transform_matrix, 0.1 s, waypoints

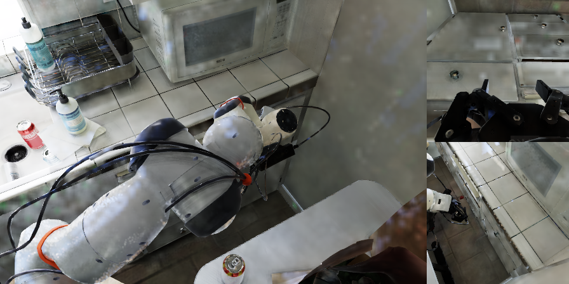R 701 -128 127, 29 40 -87, -81 59 0, 87. Camera -29 -345 1077, 57 27 -78, 43 -90 0
matrix: -0.511 -0.808 0.293 0.701 -0.700 0.589 0.404 -0.128 -0.499 0.002 -0.866 0.127; gripper: 0.087

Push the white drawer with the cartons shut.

done
